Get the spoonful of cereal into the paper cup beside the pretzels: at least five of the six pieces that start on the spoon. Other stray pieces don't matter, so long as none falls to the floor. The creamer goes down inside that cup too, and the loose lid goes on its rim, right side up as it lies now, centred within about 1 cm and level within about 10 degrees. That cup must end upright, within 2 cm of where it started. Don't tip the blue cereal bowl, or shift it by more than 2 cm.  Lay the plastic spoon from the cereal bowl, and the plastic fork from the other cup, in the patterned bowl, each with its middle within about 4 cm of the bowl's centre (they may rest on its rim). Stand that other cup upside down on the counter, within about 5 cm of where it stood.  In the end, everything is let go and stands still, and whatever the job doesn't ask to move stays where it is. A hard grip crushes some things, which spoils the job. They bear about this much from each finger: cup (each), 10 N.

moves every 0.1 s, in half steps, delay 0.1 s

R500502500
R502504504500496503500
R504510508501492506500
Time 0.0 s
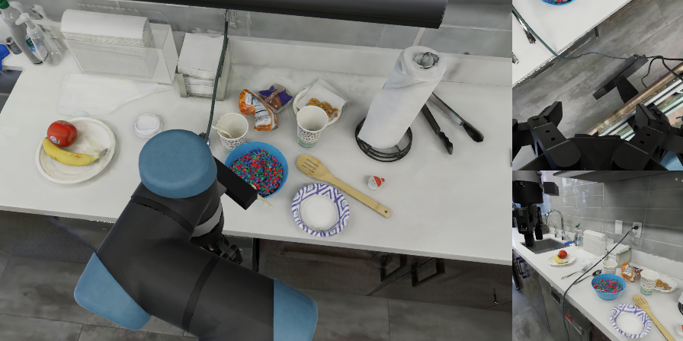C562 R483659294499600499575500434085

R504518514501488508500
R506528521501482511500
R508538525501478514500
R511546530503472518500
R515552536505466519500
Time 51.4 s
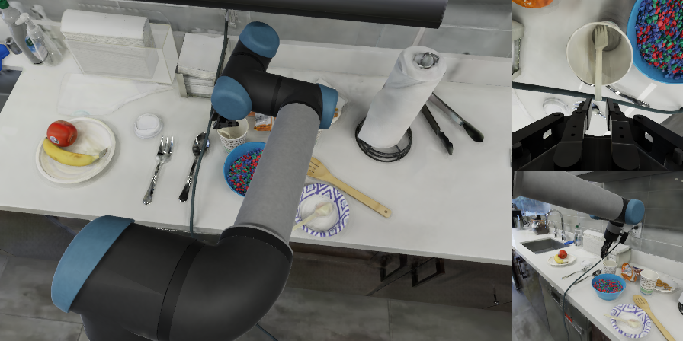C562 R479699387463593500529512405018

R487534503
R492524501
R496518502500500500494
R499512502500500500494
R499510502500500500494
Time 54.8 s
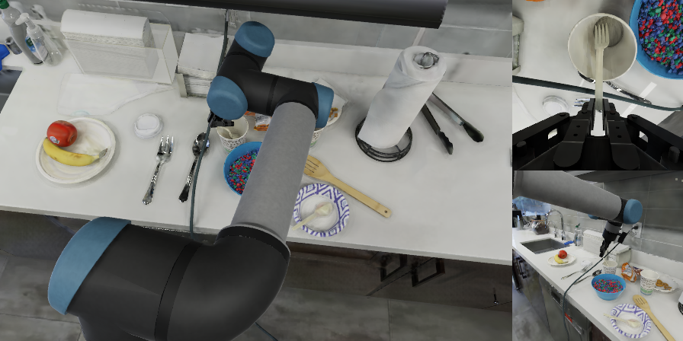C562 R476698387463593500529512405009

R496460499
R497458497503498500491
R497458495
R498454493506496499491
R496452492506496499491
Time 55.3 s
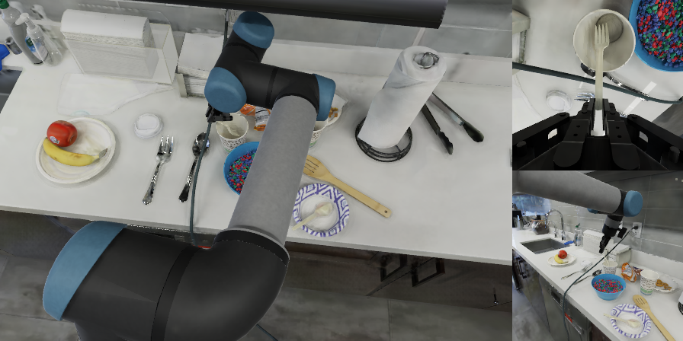C562 R476692387463593500530512405009

R497452485511490496491
R498454480515486494491
R498456475521482494491
R499462473521480494491
R500466469522478492491
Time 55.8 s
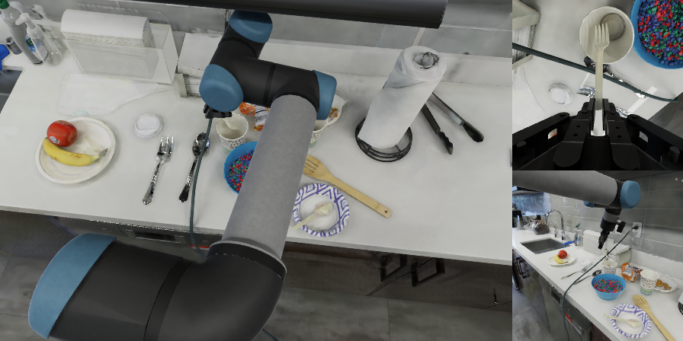C562 R475685385464593504535517408009

R501470464525476492491
R502472463526474490491
R503478468523478491491
R504478467525478492491
R502478466526476490491
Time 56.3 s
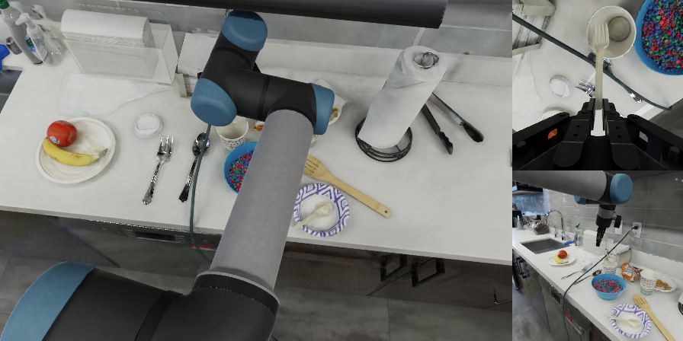C562 R475680380467594511546527416009

R504476461528474492491
R503480468522478492491
R504486477517484496491
R504492485511490496491
R505498491505496497491
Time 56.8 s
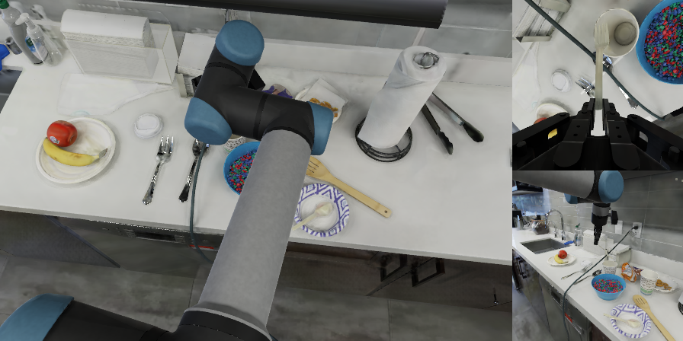C562 R475677376469593519557534425009

R504500495
R503502497
R503502497
hold
hold
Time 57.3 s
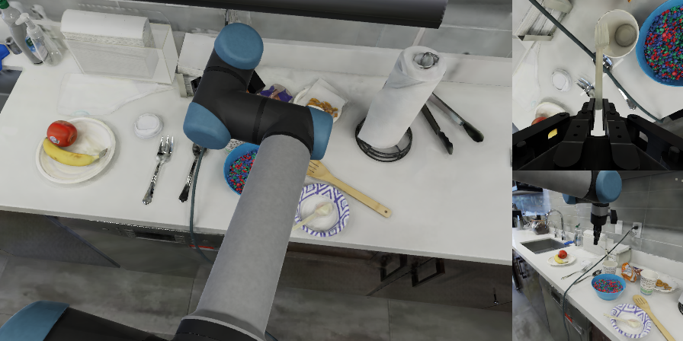C562 R475677375470593520558535427009

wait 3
R504500501
R518504497503496500491
R538512492507494498491
R560520485511488496491
R584530477515484492491
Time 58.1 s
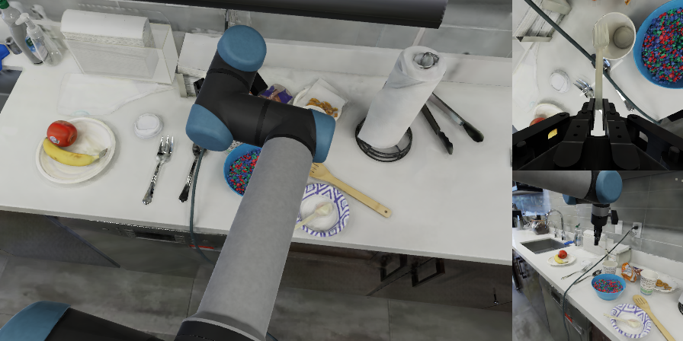C562 R477677374470593521559535427009

R606538466519480490491
R626546454523476485491
R642554441525472482491
R654560427526470478491
R661564415529468475491
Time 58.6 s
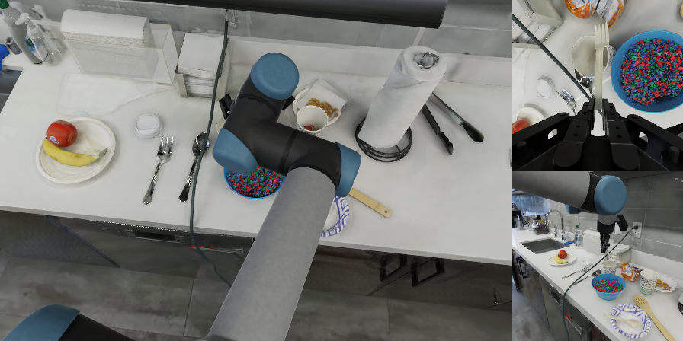C562 R494683369473592527569538438009

R663568404529466472491
R660572391527464468491
R654574381527462465491
R644574373525462461491
R633574368523462459491
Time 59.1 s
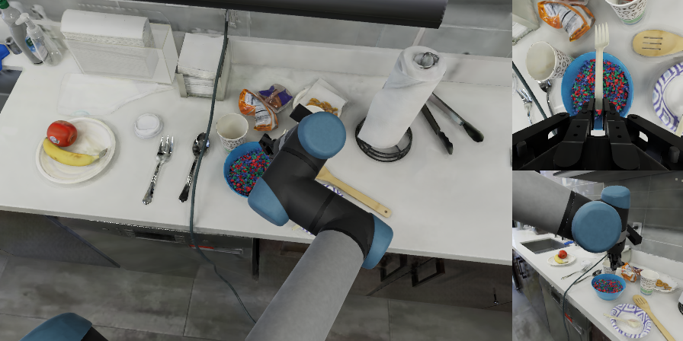C562 R518694354482591536584534457009

R620572365520464460491
R605570367518466460491
R590566369515468460491
R577560376512470463491
R563554386509472464491
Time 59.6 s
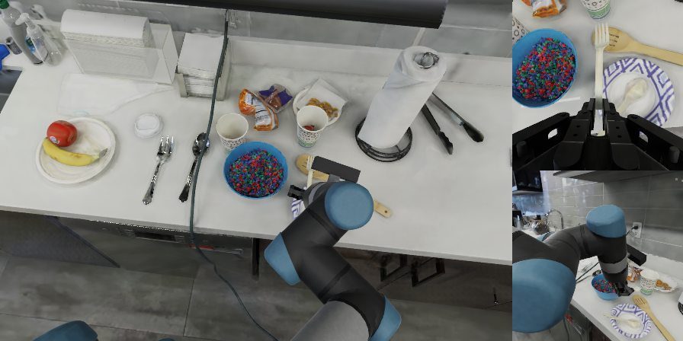C562 R536704334493590543595519476009

R550548399507474467491
R539542413505478473491
R529532431504482477491
R518524450503488484491
R510514469502492491491
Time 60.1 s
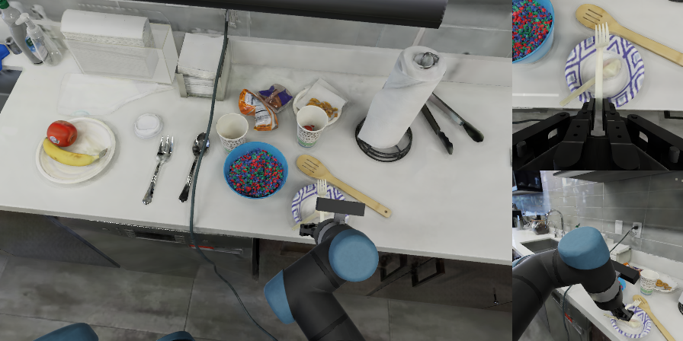C562 R544711319502589546599503489009

R504508483502496494491
R502504491
hold
hold
hold
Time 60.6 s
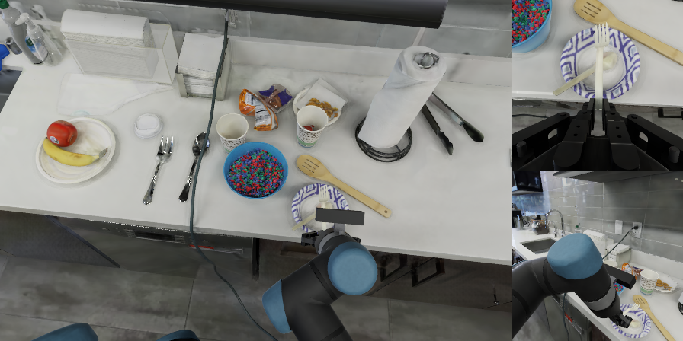C562 R545713316504588547600500491009

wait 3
R499512502
R500524500
R500534500
R500542500
R500546500
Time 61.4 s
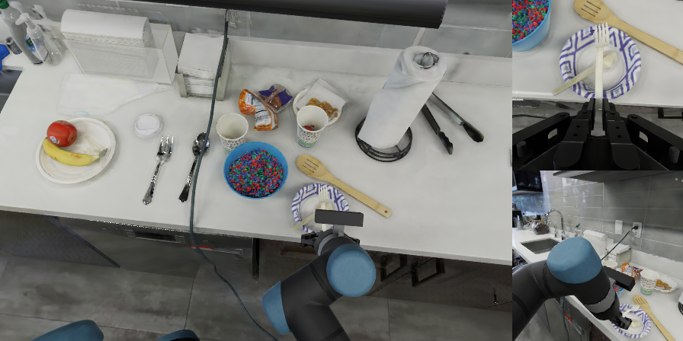C562 R545715316504588547600500491009

R500546500
R500548500
R498550499
R498548499
R498538499
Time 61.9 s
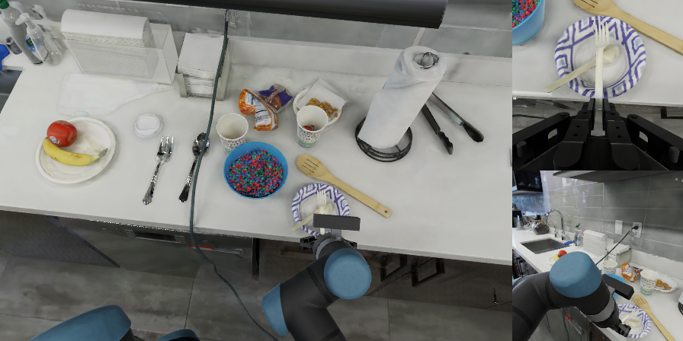C562 R545721316504588547600500491009

R498526499
R501516498499500502514
R501510498499500502506
R501506498499500502506
R500504500499500502506
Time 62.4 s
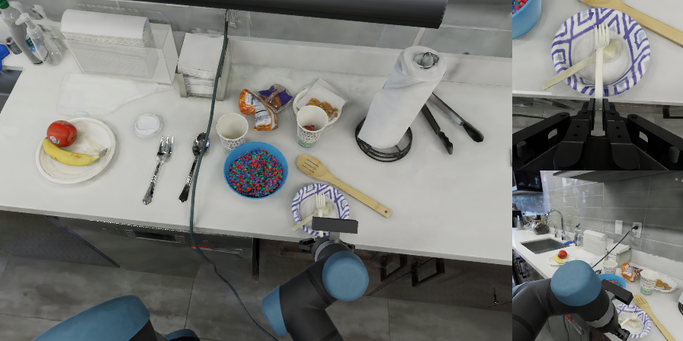C562 R545725316504588547600500491009

R500504500499500502506
R500502500500500500495
hold
hold
hold
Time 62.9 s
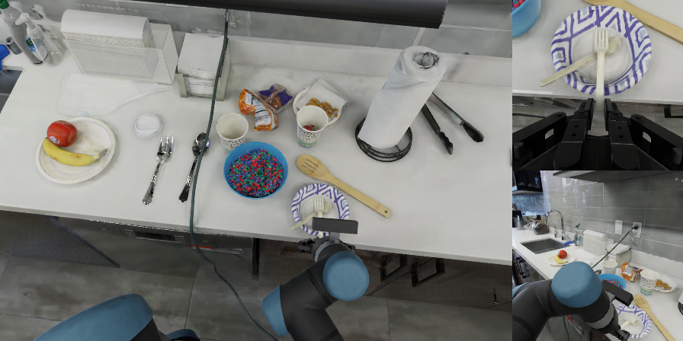C562 R545726316504588547600500491014

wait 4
R500488500
R498476499
R498464499
R500466500
R500462503
R499460504
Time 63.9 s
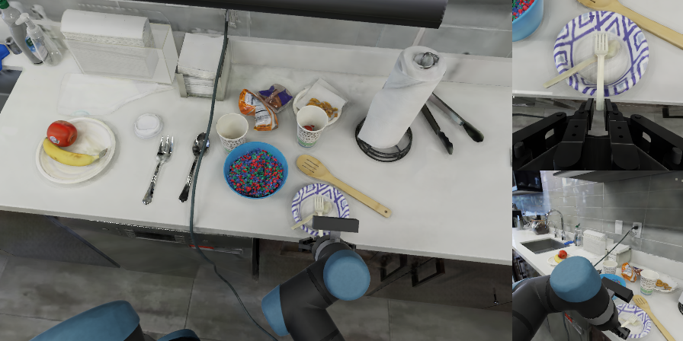C562 R545722316504588547600500491014

R499454504
R499462504
R495460509500500500540
R493460512500500500540
R490458515500500500540
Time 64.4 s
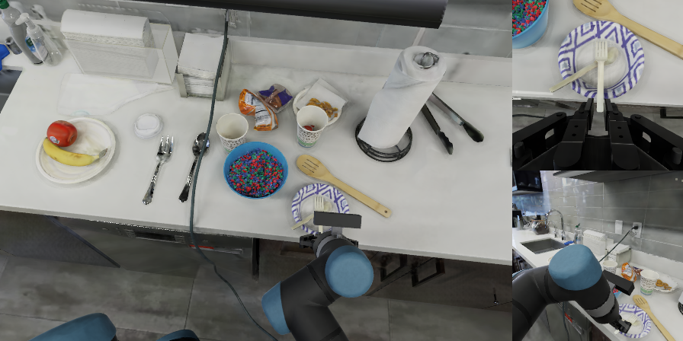C562 R545717317504588547600500491014

R491464514500500500540
R489464514500500500540
R487462515500500500540
R486458517500500500536
R490466515500500500531
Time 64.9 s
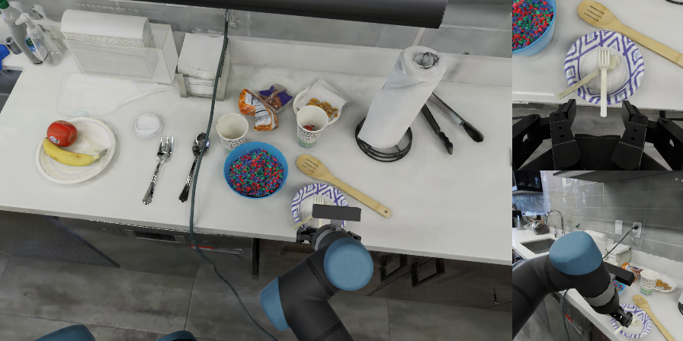C562 R543712318504588547600500491056

R493474512500500500528
R496484507500500500518
R496490505500500500506
R497492503
R499494502
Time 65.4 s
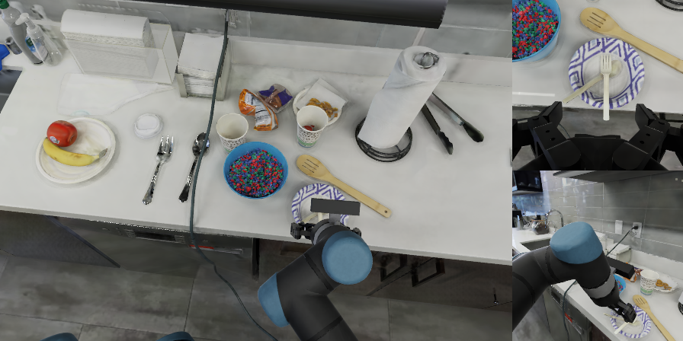C562 R542709320504588547600500491085

R499496502
hold
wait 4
R496500520503496500500
R480496571513484500500
R448492647527466502500
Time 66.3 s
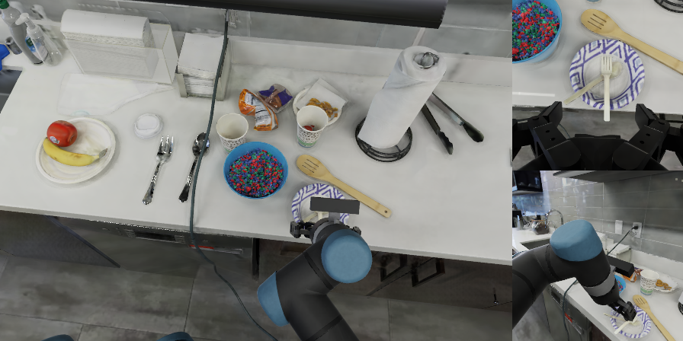C562 R542708321504588547600500492085

R403492721543448505500
R410494693539452504500
R363500727548440508500
R319510734552432512500
R344510688542444512500
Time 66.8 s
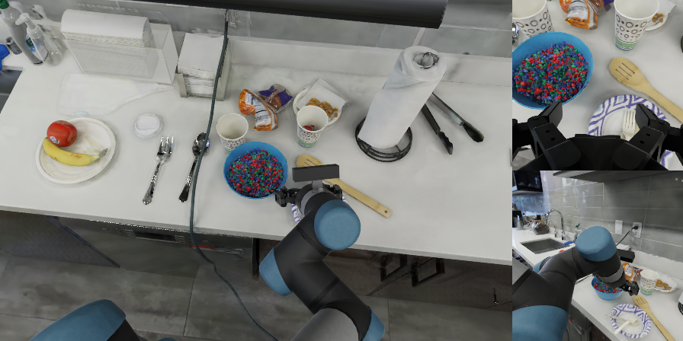C562 R530707348490578562599501514085

R312518682544440513500
R307524654539442512500
R328524623532450511500
R371520583524464509500
R418514549516478506500
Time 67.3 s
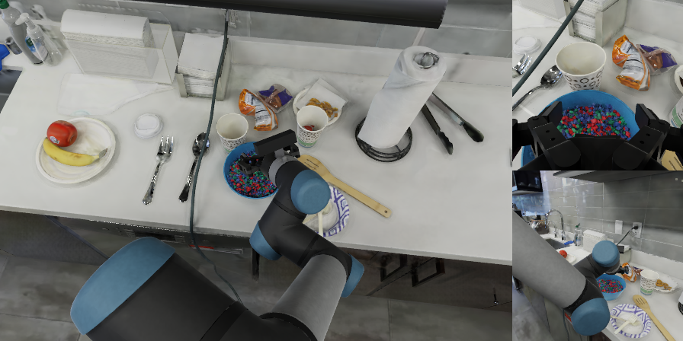C562 R504709374465562571590501543085

R454510524507488504500
R478506511504494501500
R489504504
R496504502
R497504500
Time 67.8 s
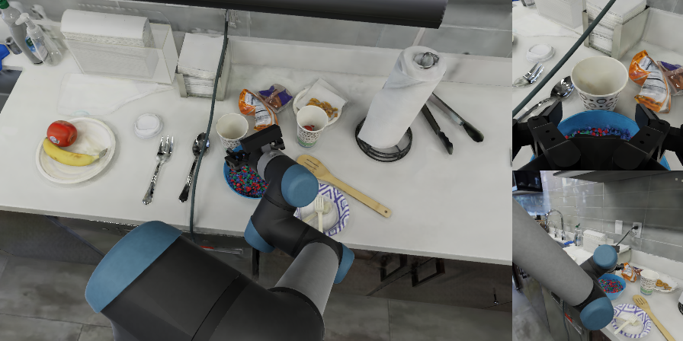C562 R496710379459558571587500550085

hold
hold
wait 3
R496506507
R492514516
R487520525
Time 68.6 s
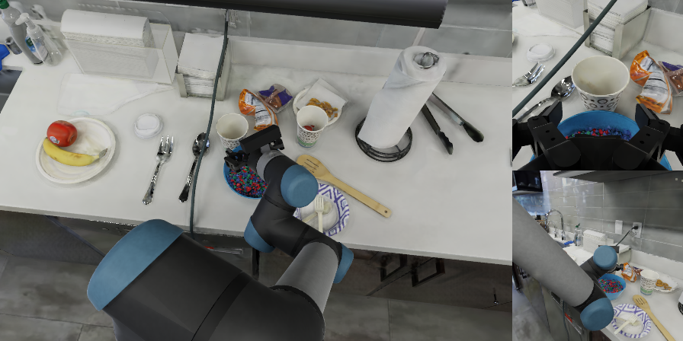C562 R496710379459557571586500550085

R488518524
R485520527
R484522528
R482524532
R485520527
